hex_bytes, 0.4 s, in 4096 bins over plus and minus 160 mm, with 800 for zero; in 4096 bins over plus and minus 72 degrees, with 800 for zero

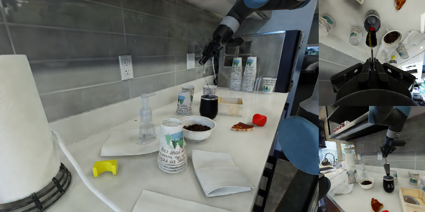R 198 30 723, -61 78 -10, 16 -1 -99, 10. Camera 316, -1 31 95, 100 4 0

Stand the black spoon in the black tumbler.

9EE8039B6800800800FFF
